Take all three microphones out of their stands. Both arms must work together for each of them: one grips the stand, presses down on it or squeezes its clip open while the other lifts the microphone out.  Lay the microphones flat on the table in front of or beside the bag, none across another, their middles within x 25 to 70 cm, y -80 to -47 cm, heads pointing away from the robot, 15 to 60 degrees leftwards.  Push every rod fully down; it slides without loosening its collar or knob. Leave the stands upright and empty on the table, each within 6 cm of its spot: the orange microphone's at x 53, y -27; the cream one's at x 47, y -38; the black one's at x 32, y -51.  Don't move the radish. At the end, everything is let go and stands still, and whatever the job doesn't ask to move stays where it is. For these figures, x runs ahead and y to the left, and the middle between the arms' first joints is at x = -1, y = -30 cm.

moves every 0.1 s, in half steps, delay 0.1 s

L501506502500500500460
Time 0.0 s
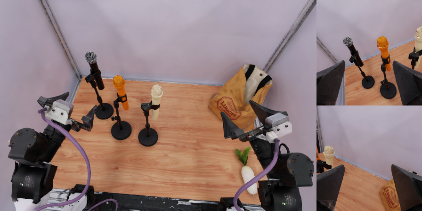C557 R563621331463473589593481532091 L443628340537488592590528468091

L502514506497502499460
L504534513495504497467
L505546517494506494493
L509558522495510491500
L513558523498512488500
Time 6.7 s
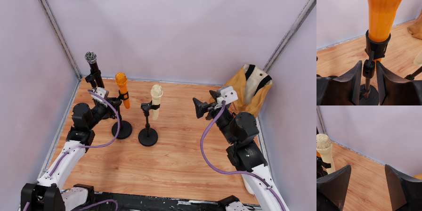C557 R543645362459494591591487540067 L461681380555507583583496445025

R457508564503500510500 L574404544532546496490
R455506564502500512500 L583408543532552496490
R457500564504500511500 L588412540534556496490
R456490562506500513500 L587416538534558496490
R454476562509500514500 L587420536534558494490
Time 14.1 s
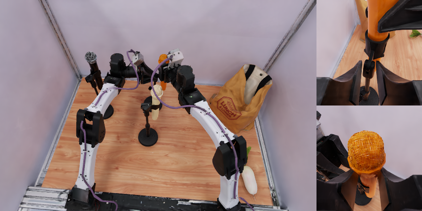C557 R509664415456504590590499544037 L504682415600501507507500400025

R498482501503498501482 L499556498476502505490
R498468501503498501482 L499574498471502507490
R498444501 L497598497467502508490
R497418499 L496620495465502509490
R501394496508498504490 L496638495467502508490
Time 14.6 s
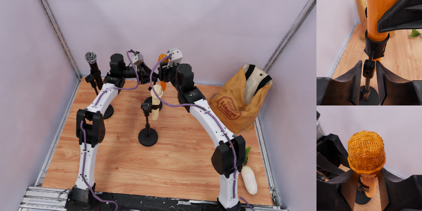C557 R508665416456510589590499544036 L503684415600501507507498400025

R506366492513498507490 L498646494471504507490
R510348491521500514490 L498658492471504507490
R512342490529500520490 L500648492469504508490
R513374488524500518490 L498648492469504508490
R513438494511502509490 L498640492468504506490
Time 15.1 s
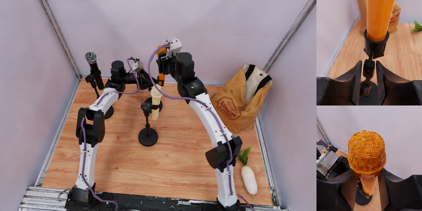C557 R507650416455506589589499545036 L502697415600502508508497400025

R511464496506502505490 L497636490472504504490
R511484501 L499632490472504504490
R509498503 L498630488470504505490
R510502505 L500620485466502506490
R509498503 L499620484464502507490
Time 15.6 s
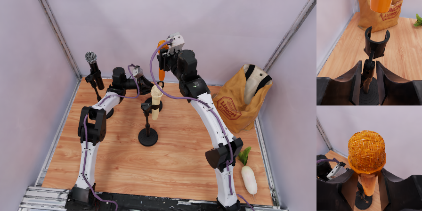C557 R508646415455504589589499545036 L502706415600502507507496400025

R509492501 L499624484463502507490
R504492501 L499626484461502508490
R504492501 L500614485465502509490
R504492501 L500606485467502508490
R504492501 L501584489475502506490
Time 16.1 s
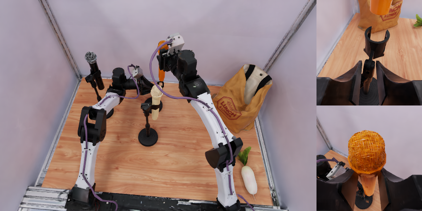C557 R508646415455504589589499545036 L502706415600501507507496400025

R504492501 L501570491483502505490
R504492501 L502556493487502504490
R504494501 L502556493487502504490
R504498501 L503548495490502503490
L503540495492502502490
L503532497494502502490
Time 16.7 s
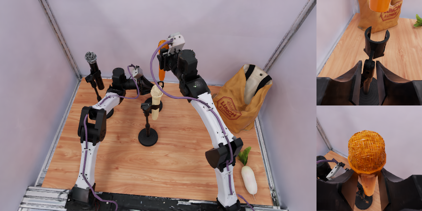C557 R508645416455504589589499545036 L502706415600501507507496400025

L503526497498502501490
L504522499
L504516499502502499490
L504514499
L504510501504502499490
L504508501
L504508501
L504508501
L504508501
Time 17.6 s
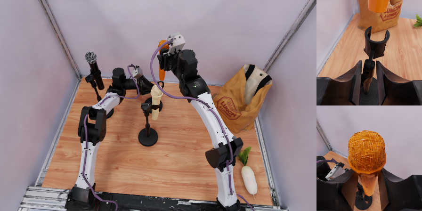C557 R508646416455504589589499545036 L502706415600501507507496400025

R499494496 L504508501
R499494496 L504508501
R499494496 L503508501
R499494496 L503508501
R501494496 L503508501
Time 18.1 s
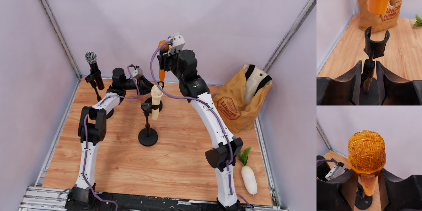C557 R508646416455504589589499545036 L502706415600501506506496400025

R499494496 L503508501
R499494496 L503510501
R501492496 L503508501
R499492496 L503508501
R501494496 L503508501
R506494492500498500490 L503508501503502501521
R513496488497498499490 L503504501503502501521
R526502475492496496490 L503496501504502501519
R542508466487494493490 L495470512508494500500
R560518456480492489490 L495462516506492500500
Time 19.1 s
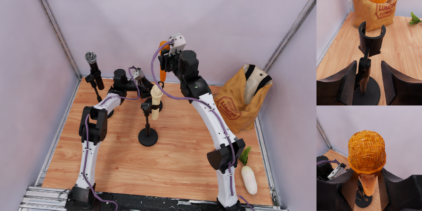C557 R511646413455506589589499545036 L503708413600501502502495400045

R570526449474490485490 L493454517506490500500
R570536443471486482490 L486446517506488498500
R567550439467484481490 L478440517508486500500
R563562439464482478490 L457438516510480499500
R561568439464482478490 L435436514510474499500
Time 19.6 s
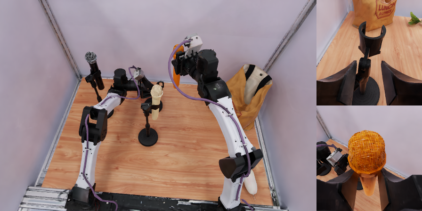C557 R526644403453517587588500548036 L503708413600502502502493400045

R560570437461482476490 L414434508510468497510
R561572435461482476490 L401432506511462496510
R560572435461482476490 L403428492513460496507
R558570436462482478490 L412426481517458495500
R545578442464482478490 L430420469521458493500
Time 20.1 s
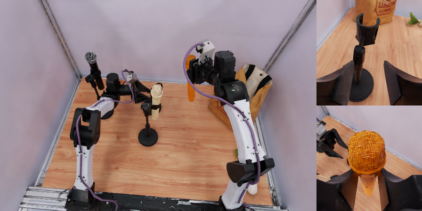C557 R539652393452538579585500552036 L492710404599504511511484402056

R535582449464482478490 L443400465533458492500
R522592457466484477490 L449368465546458492500
R511576469472486484490 L456352495554464492500
R504558480480488489490 L465356523554468492500
R507574481477490486490 L462370518552468492500
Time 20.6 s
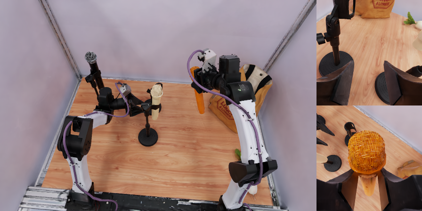C557 R544661387453553571582498557036 L487710390598505521521481404056

R511596482469490482490 L455390489544464493500
R516618478464490478490 L448386462543460491500
R518624478461490476490 L448368460550458491500
R521638481460492473490 L448360466553458490500
R523642480458492471490 L452366467551456488500
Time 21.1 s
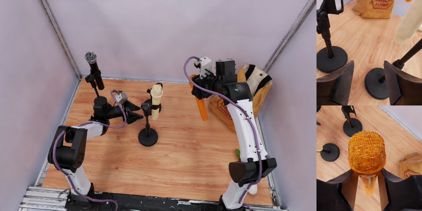C557 R547672384456564562580498560036 L483708376595505530531481407056

R524648482458492471490 L453374464549456489500
R521650481456492472490 L463376461546454488500
R521654479453492471490 L471372461546452486500
R521652479453490471490 L481368460546452486500
R519650475453490471490 L484368461545450484500
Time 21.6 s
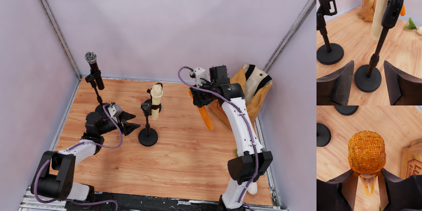C557 R551690382465579550579496561036 L481702360590501543543487411056

R518650471453490471490 L480378475541450483500
R518648465451490471490 L474390485535450483500
R516646464451490471490 L468406506529454485500
R517646461451490471490 L464416518527460485500
R519646459451490471490 L463422528527466487500
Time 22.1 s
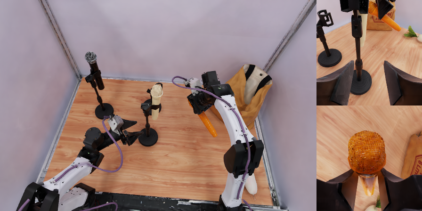C557 R555709381476591535577496563036 L484695350584496553553492416056

R520640456452488473490 L465424530527470487500
R514612458458490480490 L468418527529474487500
R514600456461490481490 L470414524529476487500
R512590457463492482490 L471414522530478489500
R511590455463492482490 L474418518530482489500
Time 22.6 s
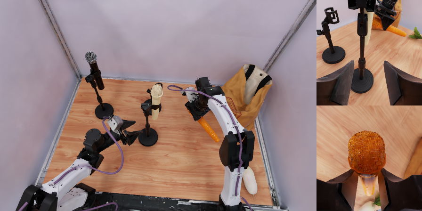C557 R557722379485596524575495565036 L482694352581495559558492419056

R509590453461492483490 L480430517526486490500
R510586453462492485490 L486448517520490492500
R509576453464492486490 L492462513515492495500
R509566453467492487490 L494470508510496497500
R507562454467492489490 L499482504506498498500
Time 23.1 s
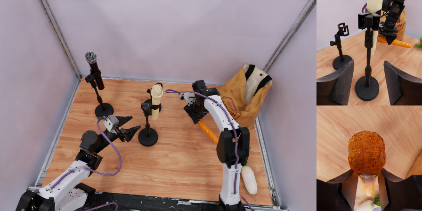C557 R558729379490598517575496566036 L480686354577486563563497422056

R507562454467492489490 L500494500
R504560453467492489490
R504558453467494489490 L501506497
R505554455470494491490 L501506497
R505548455470494492490 L501506497
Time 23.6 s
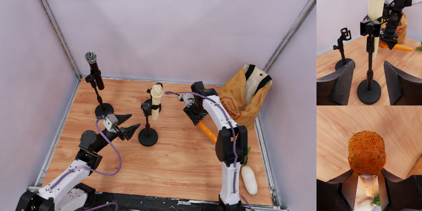C557 R559732378492599514574496567036 L480685354576484563563498423056

R505546456472494492490 L501506497
R505544456472494492490 L501506497
R505544456472494492490 L501506497
R503544455473494494490 L501506497
R503544455471494494490 L501506497
R503540457473494494490 L502506499
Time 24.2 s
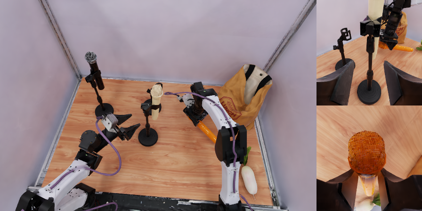C557 R559734377493599512573497568036 L480684354576484563563498423056

R503528463478496496490 L502508499
R503510476489498497490 L502508499
R501496489 L502508499
R501492496 L500506500
R500492500 L500506500
